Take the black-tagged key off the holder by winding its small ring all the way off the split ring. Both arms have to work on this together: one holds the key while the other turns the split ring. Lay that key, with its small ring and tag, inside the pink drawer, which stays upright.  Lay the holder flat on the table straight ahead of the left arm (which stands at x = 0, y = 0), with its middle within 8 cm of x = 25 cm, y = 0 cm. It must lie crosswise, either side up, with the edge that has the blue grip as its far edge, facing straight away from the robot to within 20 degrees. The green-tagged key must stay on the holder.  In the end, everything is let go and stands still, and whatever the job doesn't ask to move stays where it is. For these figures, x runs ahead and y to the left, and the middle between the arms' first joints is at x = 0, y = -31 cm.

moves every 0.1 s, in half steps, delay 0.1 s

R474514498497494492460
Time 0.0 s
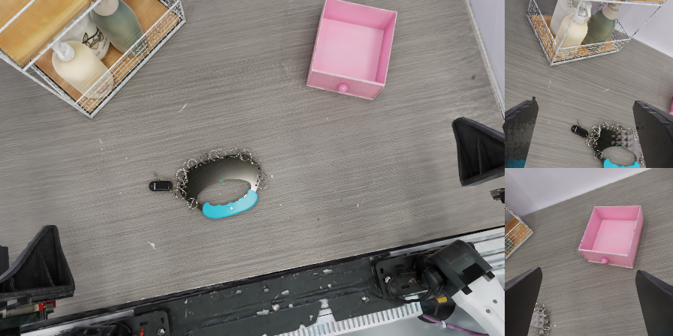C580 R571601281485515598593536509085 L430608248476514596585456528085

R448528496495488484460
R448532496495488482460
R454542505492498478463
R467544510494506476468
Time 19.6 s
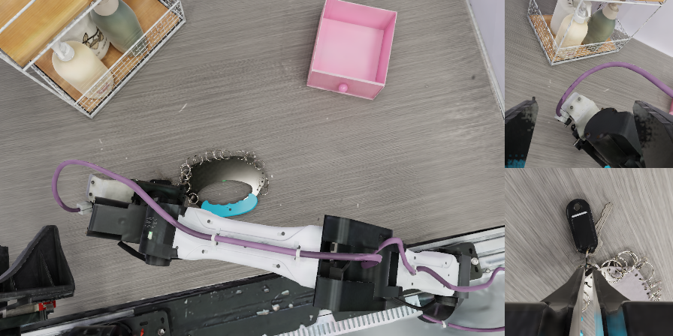C580 R461679271472585545529463588010 L430608248476515596585456528085

R508512499
R506512500
R504508500
R504508500
R504508500
R504508500
R502506500
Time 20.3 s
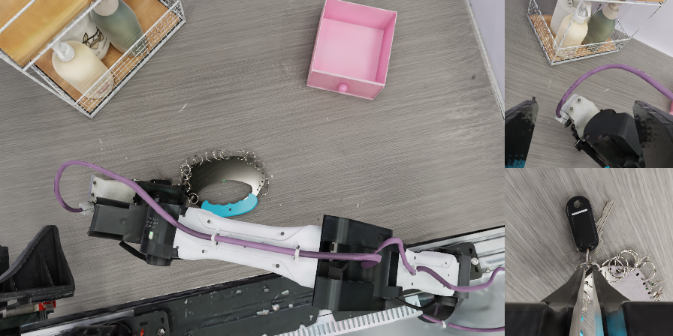C580 R462679271473585545528463588010 L430608248476515596585456528085

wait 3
R498506502
R498508502
R496510504
R496510504
R494510506
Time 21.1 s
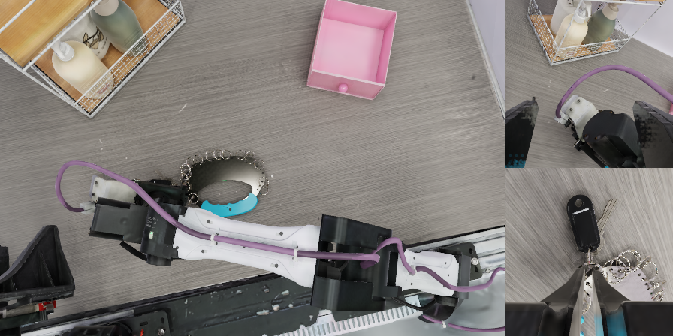C580 R462680271473585544528463588010 L430608248476515596585456528085

R492508507
R490506507
R490506507
R490502505
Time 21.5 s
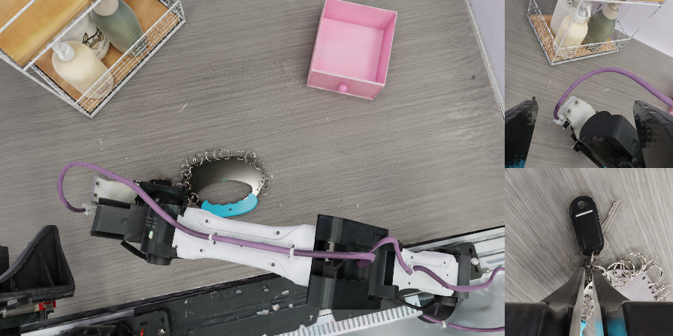C580 R462682271474586544528463588010 L430608248476515596585456528085

R488500505
R490498505
R490498505
R490498505
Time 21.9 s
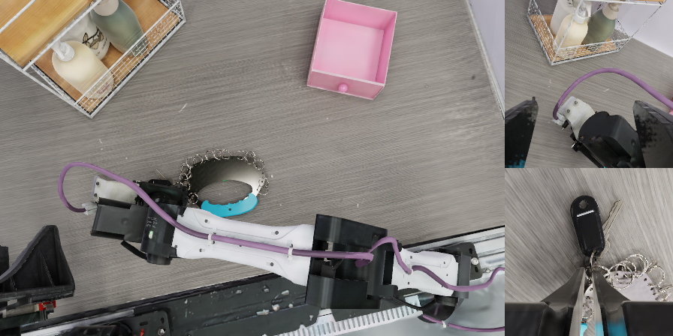C580 R462683271474586544528463588010 L430608248476515596585456528085

R490498505
R490498505
R494498502
R496498502
hold
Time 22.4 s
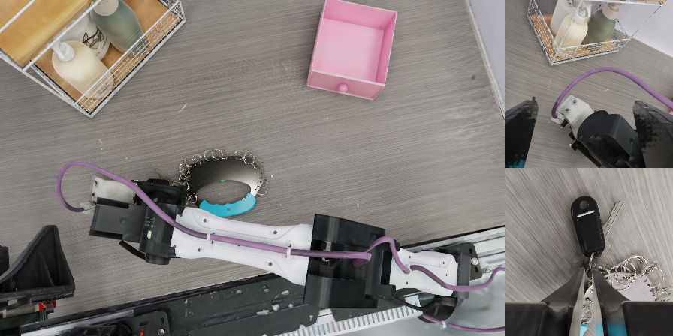C580 R461683271473585545529463588010 L430608248476515596585456528085

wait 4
R500496500
R500492500
R498490500
R498488500
R498488500
R500492498
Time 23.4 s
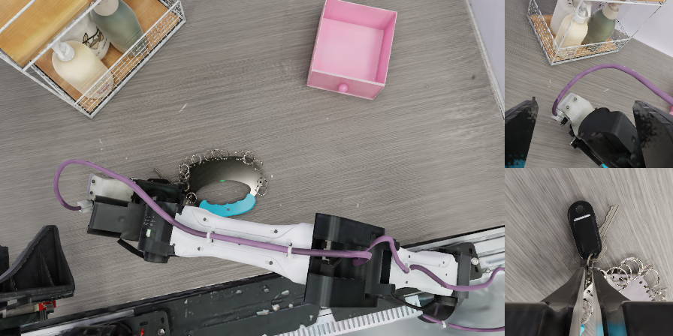C580 R460681272472585545529463588010 L430608248476515596585456528085

R502496498
R504498498
R508502497
R510502497
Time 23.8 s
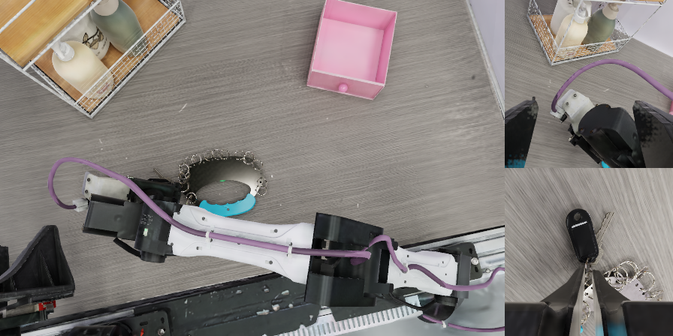C580 R458680272471584545530463588010 L430608248476515596585456528085

R512502495
R510502495
R510502495
R510502495
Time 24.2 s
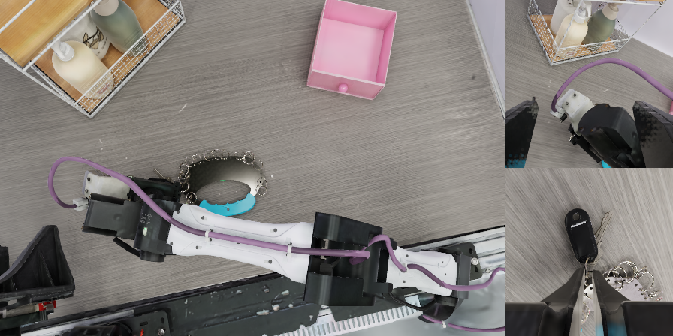C580 R458680272472585545529463588010 L430608248476515596585456528085

R508500495
R506500496
R504500498
R500498498
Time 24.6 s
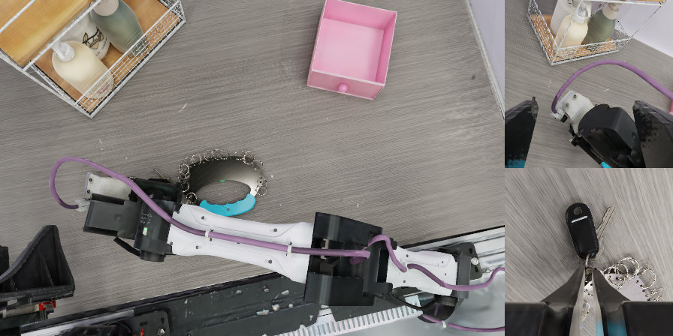C580 R460680272473585545528463588010 L430608248476515596585456528085

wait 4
R496500500
R496500500
R496504500
R496506500
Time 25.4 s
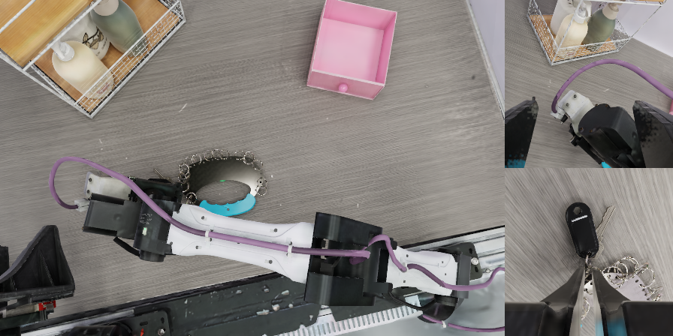C580 R459680272473585544528463588010 L430608248476515596585456528085

R496508502
R496510502
R498512502
R500512504
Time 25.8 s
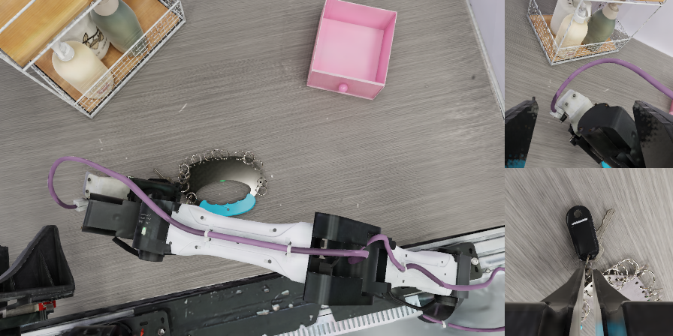C580 R459680272473585544529463588010 L430608248476515596585456528085

R498510502500500500490
R498508502500500500490
R498508502
R498508502
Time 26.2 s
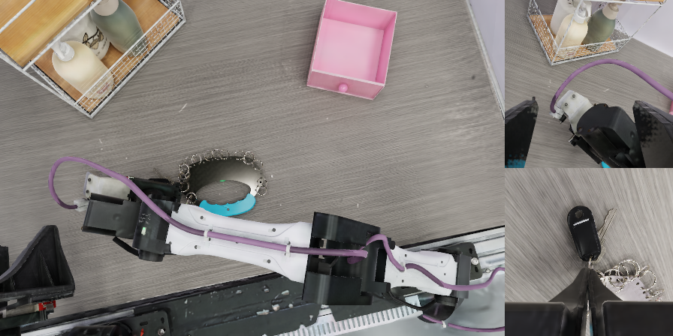C580 R459681272473585544528463588002 L430608248476515596585456528085

R498508504
R498508502
R498508502
R500508502
R502508502
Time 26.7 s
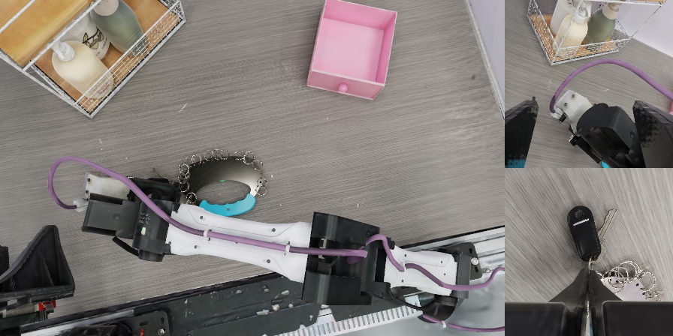C580 R459681272473585544528463589002 L430608248476515596585456528085

R502508502
R502508502
R504508500
R504508500
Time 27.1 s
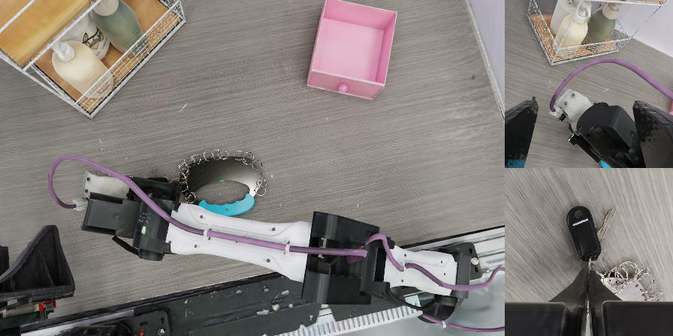C580 R458681273472585545528463588002 L430608248476515596585456528085

R506508498
R506506498
R506506498
R506506498
R506506498
R506506498
R506506498
R506506498
R506506498
R506506498500500498514
R506506498498500498508
R506506498498500498506
R500500500500500500500
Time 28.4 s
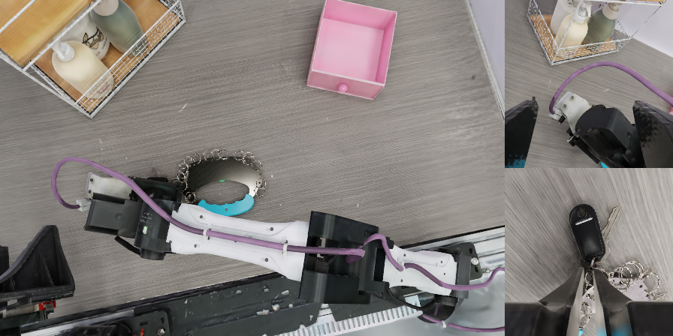C580 R459683272473585544528463589011 L430608248476515596585456528085

R500500500
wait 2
R500498502
R502498502
R500498502500500500491
R502498502500500500491
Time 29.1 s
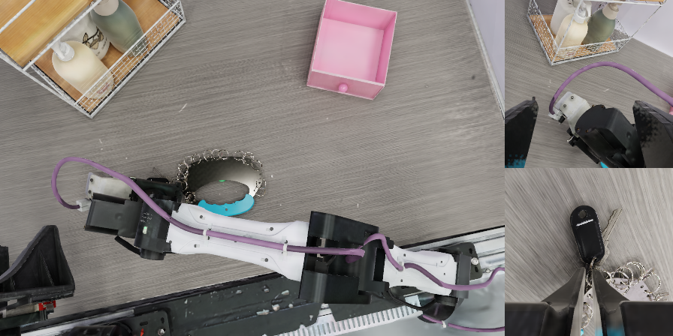C580 R459683272473586544528463589007 L430608248476515596585456528085

R500496502500500500495
hold
hold
hold
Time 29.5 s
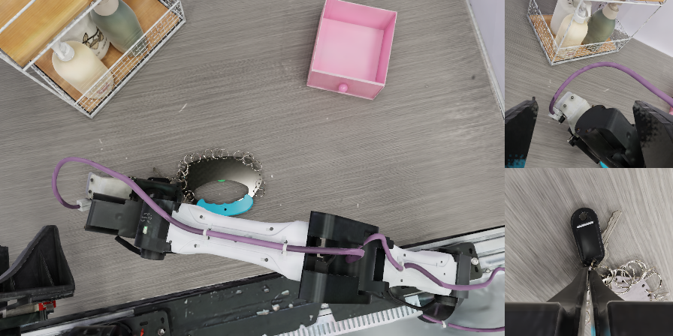C580 R459683272473585545528463588004 L430608248476515596585456528085

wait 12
R500486500
R500476500
R500468500
R500458500
R494458500
R490460501504500506497
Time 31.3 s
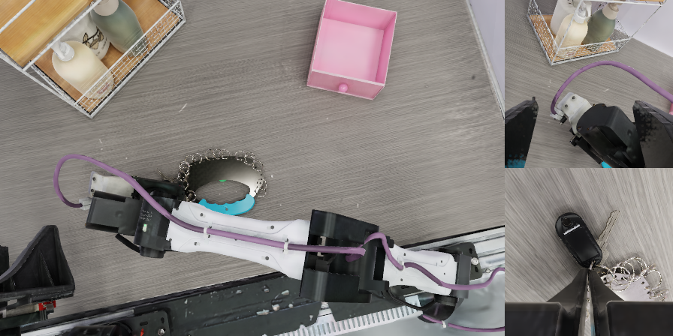C580 R461682272476587543527464589004 L430608248476515596585456528085

R486462503505500508497
R484464503505500508497
R484464503505500508497
R482464505505500510497
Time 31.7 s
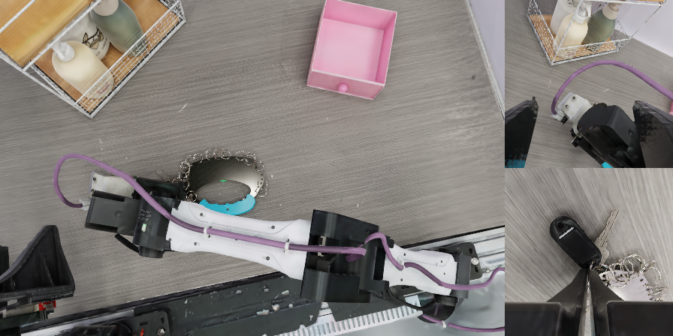C580 R461682272477588542526464590004 L430608248476515596585456528085

R482466505505500510497
R486472503505500508497
R488474503505500508497
R490476503504500506497
